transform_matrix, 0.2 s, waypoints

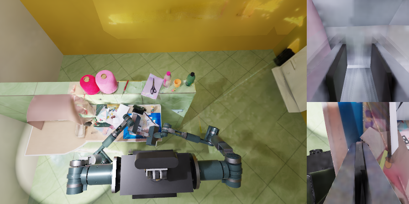R 272 64 45, 13 51 -85, 97 -24 1, 0. L 355 124 26, -7 -27 -96, 95 -30 2, 22. Camera 23 12 1379, 39 -2 -92, -4 -100 0
right matrix: 0.195 0.972 0.132 0.272 0.830 -0.235 0.505 0.064 0.522 0.011 -0.853 0.045; gripper: 0.000
left matrix: 0.293 0.954 -0.066 0.355 0.915 -0.300 -0.268 0.124 -0.276 0.018 -0.961 0.026; gripper: 0.022

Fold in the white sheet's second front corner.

right matrix: 0.198 0.971 0.134 0.286 0.828 -0.239 0.507 0.071 0.524 0.010 -0.852 0.045
left matrix: 0.294 0.953 -0.074 0.354 0.915 -0.303 -0.267 0.123 -0.277 0.011 -0.961 0.025; gripper: 0.021
